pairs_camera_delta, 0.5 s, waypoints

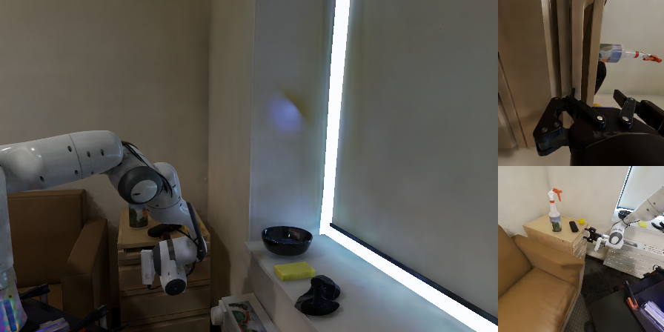R -359 334 1435, -33 -21 92, 4 -98 -20, 89. Camera 554, 3 -99 -16

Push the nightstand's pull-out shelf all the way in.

position x=+9 y=+9 z=-6 rotation rx=+1.0 ry=+1.0 rz=+0.4 grip=+1
